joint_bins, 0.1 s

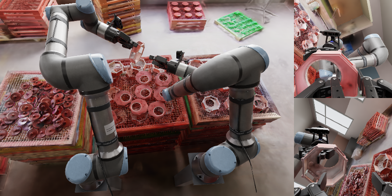R joints -68 -124 -119 63 129 62, 565 -37 278, 48 88 -1, 40 -23 -89, 87. L joints -81 -128 -51 -165 39 100, 570 46 373, -47 -87 -17, -42 5 91, 35. Camera -123 26 954, 53 -3 -85, -6 -100 0

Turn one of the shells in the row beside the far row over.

128 128 128 128 128 129 254 128 127 128 126 128 129 0
